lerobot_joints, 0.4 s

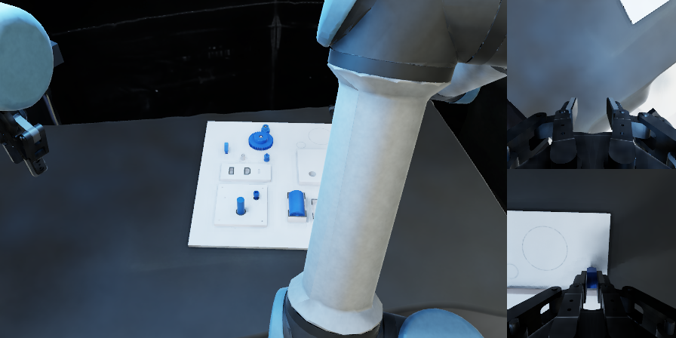R joints -204 -64 108 -133 -90 -15, 576 -358 48, 0 0 -100, -16 -99 0, 12. L joints -205 -117 117 -90 -89 18, 328 247 311, 0 2 -100, -69 -72 -2, 36. Camera -124 0 723, 67 -11 -73, -16 -99 0
{"right_j1.pos": -203.9, "right_j2.pos": -64.4, "right_j3.pos": 107.5, "right_j4.pos": -133.2, "right_j5.pos": -89.8, "right_j6.pos": -14.6, "right_grip.pos": 14, "left_j1.pos": -205.0, "left_j2.pos": -117.0, "left_j3.pos": 117.0, "left_j4.pos": -89.7, "left_j5.pos": -88.9, "left_j6.pos": 18.4, "left_grip.pos": 42}

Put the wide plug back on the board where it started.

{"right_j1.pos": -203.8, "right_j2.pos": -64.2, "right_j3.pos": 108.0, "right_j4.pos": -133.9, "right_j5.pos": -89.8, "right_j6.pos": -14.9, "right_grip.pos": 49, "left_j1.pos": -205.0, "left_j2.pos": -117.0, "left_j3.pos": 117.0, "left_j4.pos": -89.7, "left_j5.pos": -88.9, "left_j6.pos": 18.4, "left_grip.pos": 42}
